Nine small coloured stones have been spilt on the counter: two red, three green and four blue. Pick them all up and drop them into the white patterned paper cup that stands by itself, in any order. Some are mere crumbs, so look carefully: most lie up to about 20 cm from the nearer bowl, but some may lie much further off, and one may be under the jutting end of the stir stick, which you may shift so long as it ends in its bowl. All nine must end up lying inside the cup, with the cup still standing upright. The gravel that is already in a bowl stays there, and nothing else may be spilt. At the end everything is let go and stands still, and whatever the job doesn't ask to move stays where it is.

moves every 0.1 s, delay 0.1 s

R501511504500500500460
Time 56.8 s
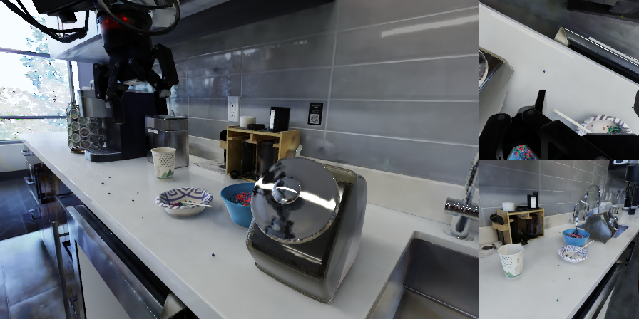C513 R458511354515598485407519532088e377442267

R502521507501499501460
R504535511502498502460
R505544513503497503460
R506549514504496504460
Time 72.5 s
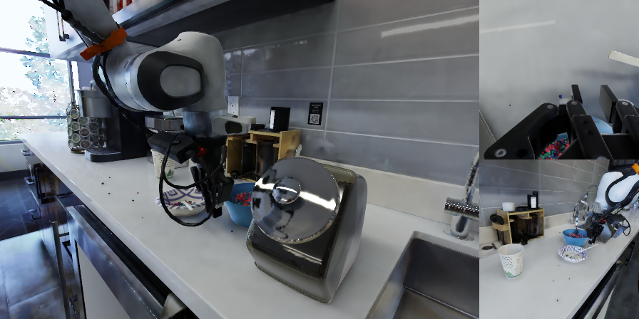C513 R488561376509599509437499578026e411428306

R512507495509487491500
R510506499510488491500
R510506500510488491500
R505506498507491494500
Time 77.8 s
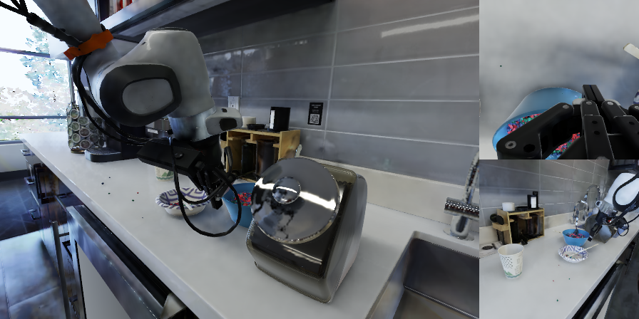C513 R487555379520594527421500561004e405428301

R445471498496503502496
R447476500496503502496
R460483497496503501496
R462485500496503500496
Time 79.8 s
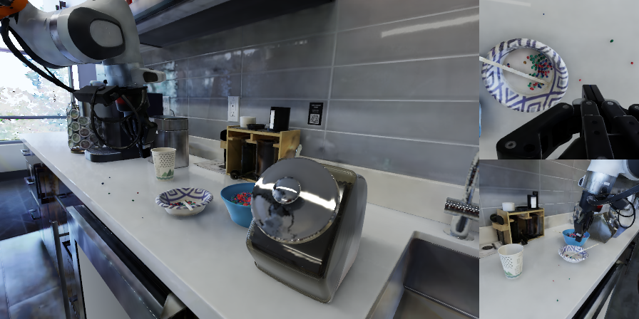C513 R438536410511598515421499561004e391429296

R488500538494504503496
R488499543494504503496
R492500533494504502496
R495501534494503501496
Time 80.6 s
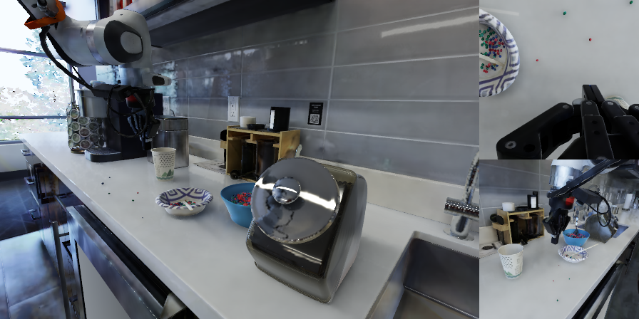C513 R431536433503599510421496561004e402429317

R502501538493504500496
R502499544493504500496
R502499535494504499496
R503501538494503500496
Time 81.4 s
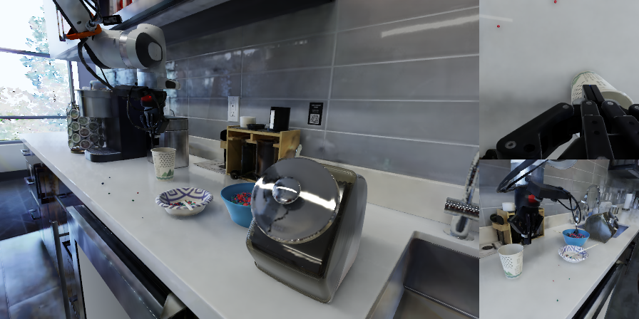C513 R430536456498600504421496561004e413436338

R505504529496504498496
R505504524496504497496
R506503520496504497496
R506502516496504497496
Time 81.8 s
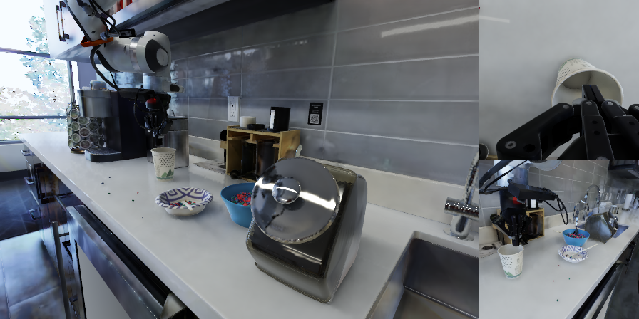C513 R429538464497600503421496561004e417440346

R506501513497504497496
R507500510497504496496
R507499506497504496496
R507501503497503496496
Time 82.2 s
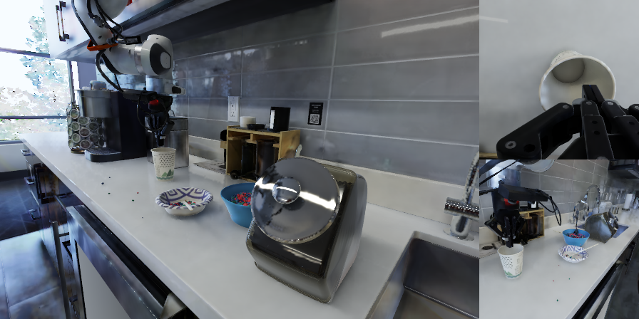C513 R429539469496600502421495561004e418444351

R507503502497503496496
R507505502497504496496
R507503500497504496496
R508501499497504496496
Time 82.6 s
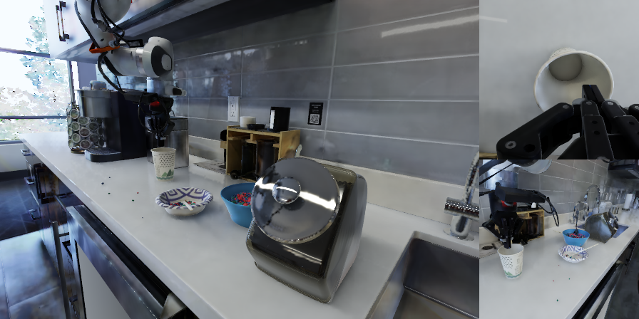C513 R429540471496600502421495561004e419445353

R508499498497504496496
R508498497497504496496
R508498496497504495496
R508498496497503495496
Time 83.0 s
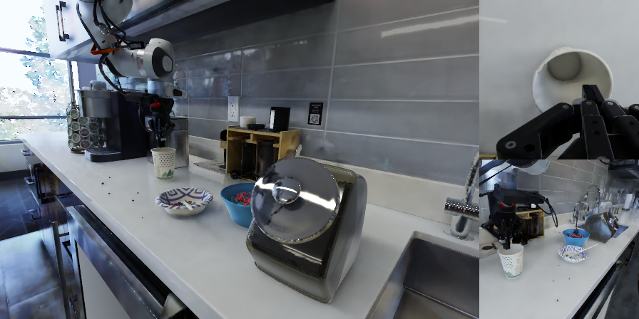C513 R429541472495600502421495561004e419446354

R506498497498503496496
R504499498499502498496
R502500499
hold
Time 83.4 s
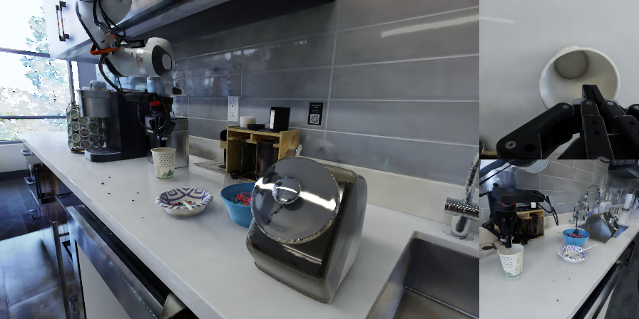C513 R431540471499600500422499563004e419446354

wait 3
R501511497
R502521494
R502523494
R501522496
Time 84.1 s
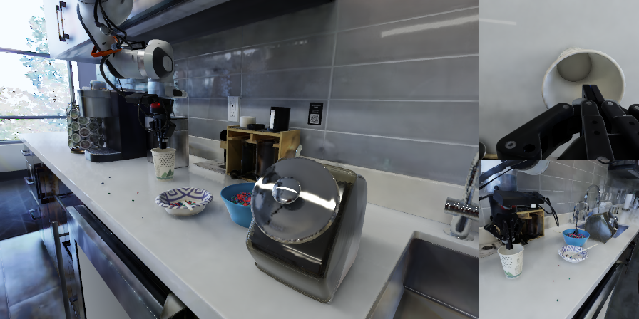C513 R431543470499600498423501564004e419447355

R500514499502500500514
R500508500502500500509
R500503500503500499522
R500501500503500499513
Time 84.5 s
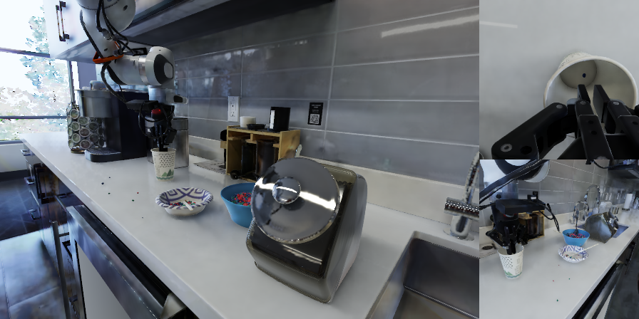C513 R432547469499600497423501564014e420448355

R499487499503500499511
R498474496
R496467488
R493463479
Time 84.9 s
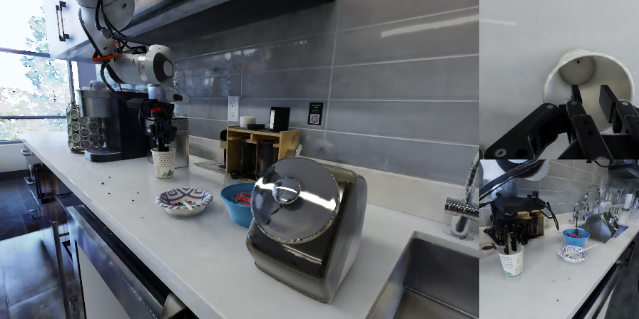C513 R432545470500600499423501564026e419447354

R489472467
R485483458
R483497450
R483507445
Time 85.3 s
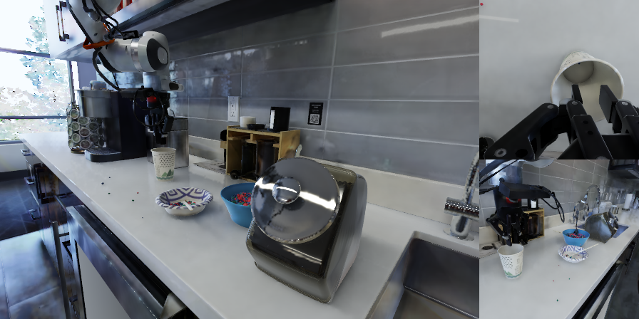C513 R430537465502600500423501564026e416442348

R484512443
R487511453
R489516455
R490521457502499502500
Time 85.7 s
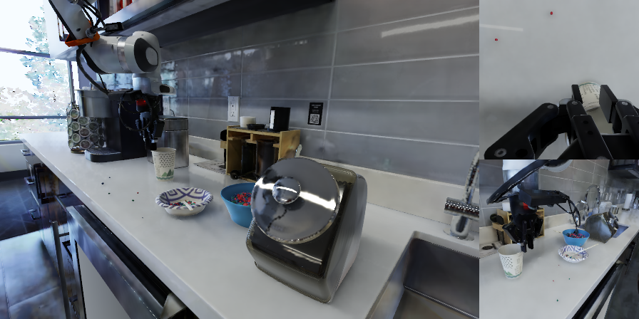C513 R426541453501600498423503564026e413437341

R490528456502499502500
R492523463502498502500
R493526466503498502500
R493528468503498502500
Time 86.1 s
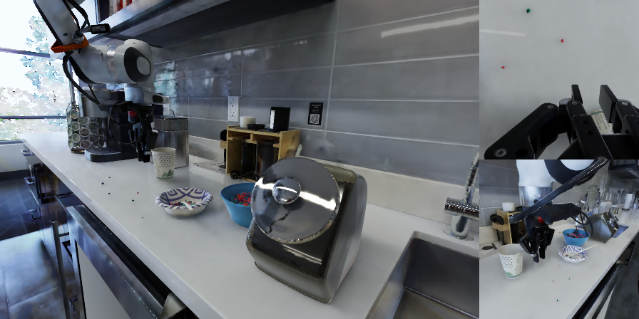C513 R423549443501600497424503564026e410434336

R494530468503498502500
R495525472503498502500
R496522479503499502500
R498519485503499501500
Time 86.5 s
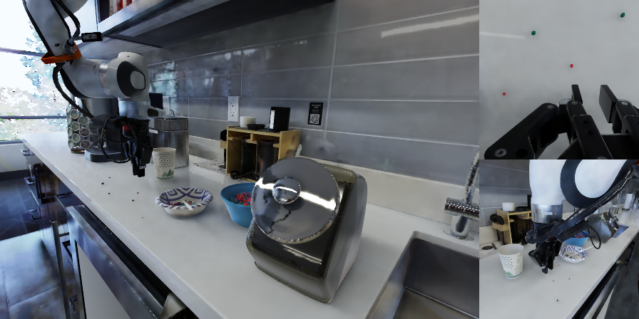C513 R422559436501600497423502564026e410434335

R499517489503499501500
R499515492
R500514495
R501513496
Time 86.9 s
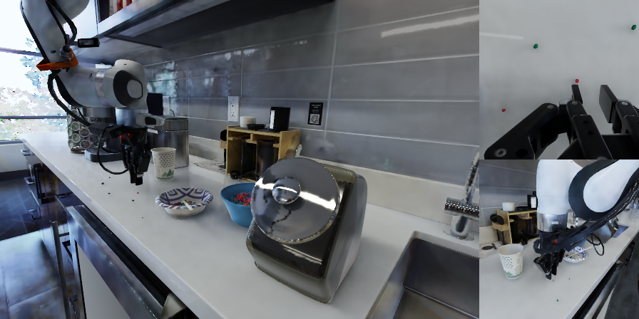C513 R421564433500600498423501564026e410434335

R501512497
R501512498
R502509498
R502509499
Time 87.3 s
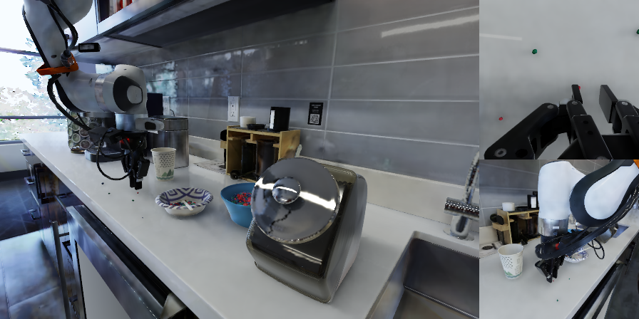C513 R421567432500600499423501564026e411434336

R502508499
R502507499
R502505499
R502503499
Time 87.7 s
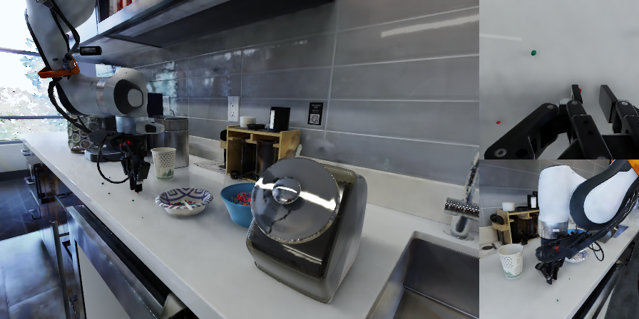C513 R421569432499600499423501564026e411435337

R502502499
R502501499
R502501498
R501501498
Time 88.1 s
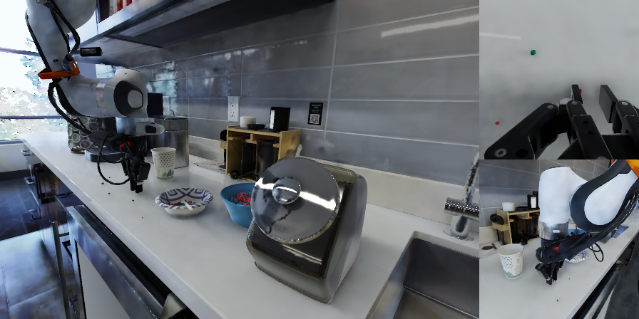C513 R421569432500600499423500564026e411435337

hold
hold
R499498499
R499498500
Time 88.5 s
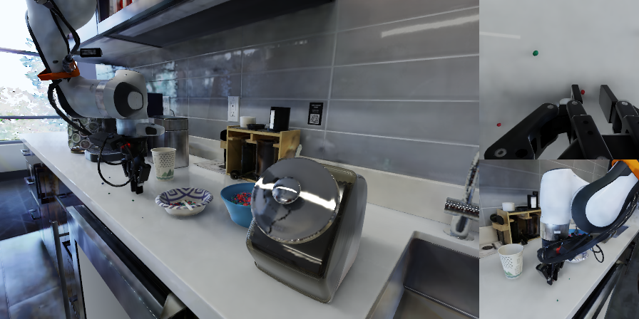C513 R421570432500600500423500564026e411435337

R499498500
R500498499
R500498499
R500498499
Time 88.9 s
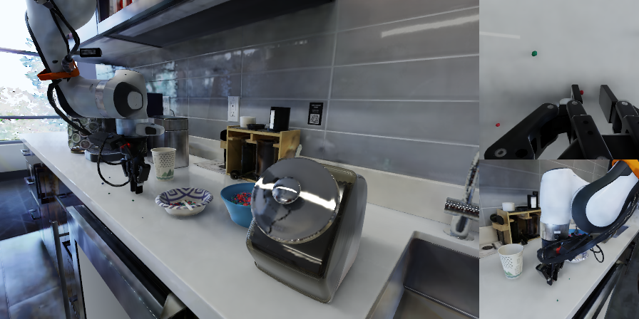C513 R421570432500600500423500564026e411435337

hold
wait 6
R502495497
R504490495
R504493495
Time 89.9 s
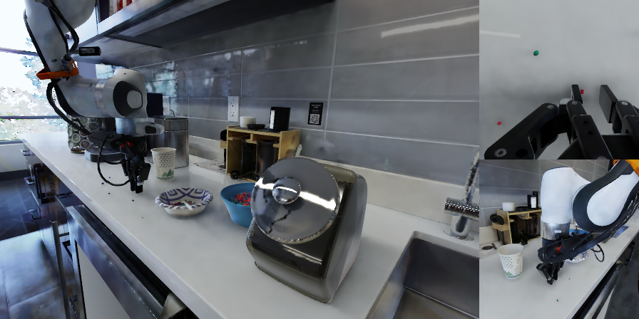C513 R421569432500600500423500563026e411434336

R502496495
R499502495
R498506496
R498506498
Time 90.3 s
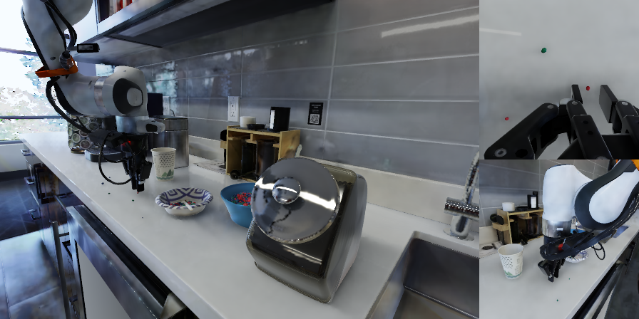C513 R423568431501600501422500563026e411434335

R498504500
R498503501
R499503502
R499503502
R499503502
R499503502
R499503502
R499503502
R499502502
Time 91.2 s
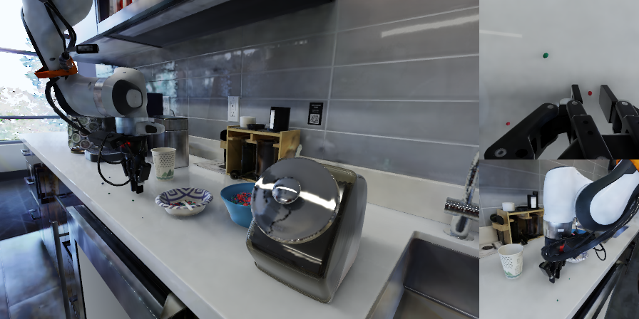C513 R422569430500600500423500563026e411434335

R499501503
R500500503
R500500503
R500499503
R500500503
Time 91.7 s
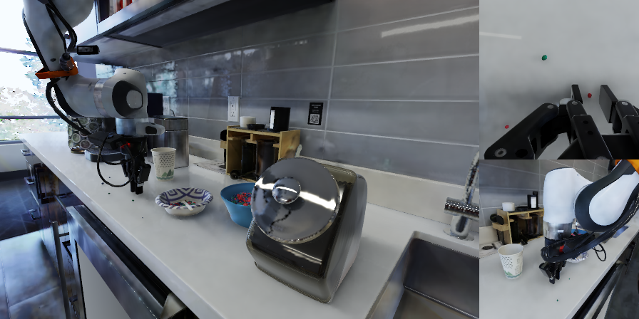C513 R422569430500600500423500564026e411434335

R500500502
hold
hold
hold
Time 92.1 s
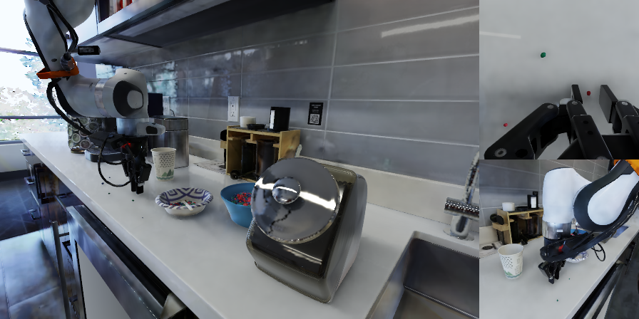C513 R422570431500600500423500564026e411434336

hold
R499502501
R500503501
R500505501
R500506501
R500506501
R501506500
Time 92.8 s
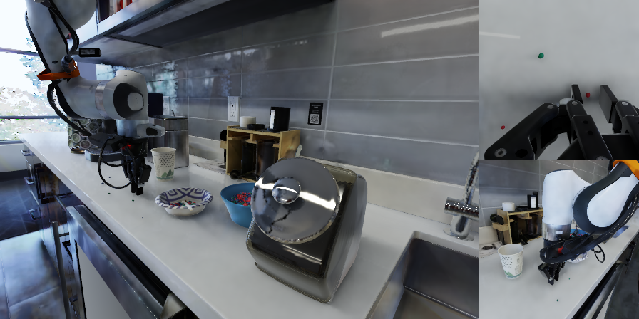C513 R422571431499600500423499563026e412435336

R501508500
R500500500
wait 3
R500500500500500500474
R500500500500500500474
R500501499500500500476
